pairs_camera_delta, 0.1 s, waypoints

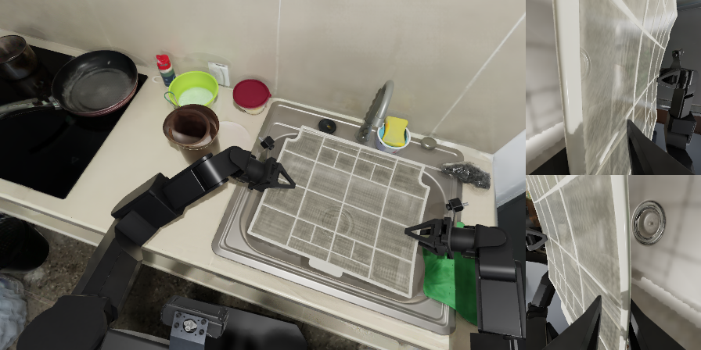R 371 148 792, -78 -2 63, 52 55 65, 23. L 67 29 834, 85 37 38, 48 -24 -84, 28. Base. Camera 860, 0 -47 -88

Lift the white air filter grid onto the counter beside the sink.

R: position x=+5 y=-2 z=-8 rotation rx=+0.8 ry=+0.8 rz=-0.1 grip=-23 | L: position x=-6 y=+5 z=+8 rotation rx=-0.5 ry=-1.3 rz=+0.4 grip=-28 | base forward=+0 left=+0 turn_left=+0.0
